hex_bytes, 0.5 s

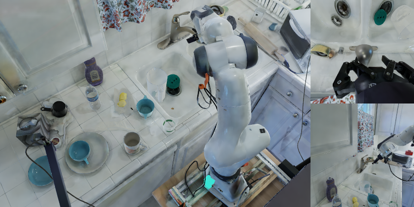R 225 1087 1136, -37 76 53, -80 2 -59, 88. Camera 1461, 0 85 53, 100 0 0

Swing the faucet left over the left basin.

752ABF890927800953000
